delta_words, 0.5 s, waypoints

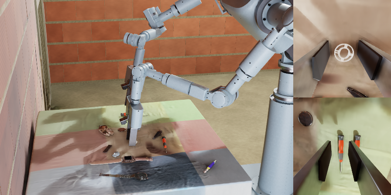R -82 787 1868, -20 98 -8, -36 1 93, 31. L -67 851 1632, -11 99 -2, -21 -1 98, 50. Camera 865, 0 37 93, 100 0 0

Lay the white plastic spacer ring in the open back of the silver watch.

R right 1 down 5 away 3 tipaway 0 close 1 L down 1 tipright 1 close 6
